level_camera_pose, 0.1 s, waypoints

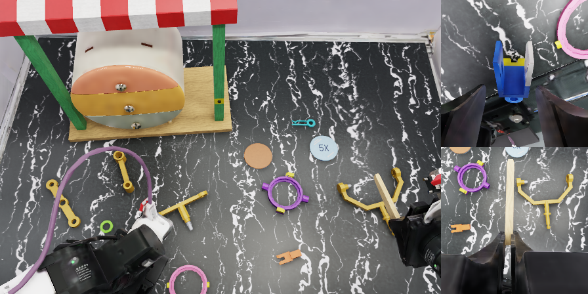R 292 618 172, -15 57 81, 98 0 18, 8. L -170 791 103, 13 96 26, 87 2 -50, 57. Camera 853, 0 90 44, 100 0 0
R573655293485557581598500518008 L457698276513596526587502450057

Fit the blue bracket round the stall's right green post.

R573655293485557581598500518000 L458700276515596526586500450057
